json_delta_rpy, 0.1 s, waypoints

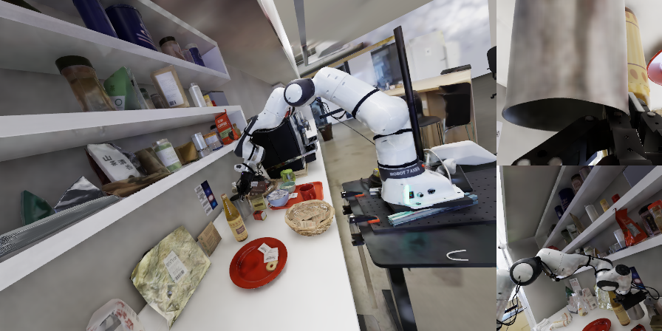R 726 -40 182, 32 65 -69, -90 43 -1, 8. Camera 237 763 547, 41 -89 -20, -88 -32 -36

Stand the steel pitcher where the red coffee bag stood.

{"arm": {"position": {"x": -59.1, "y": 6.2, "z": 29.9}, "rotation": {"roll": 0.2, "pitch": 0.5, "yaw": -5.5}, "grip": 0.00}}
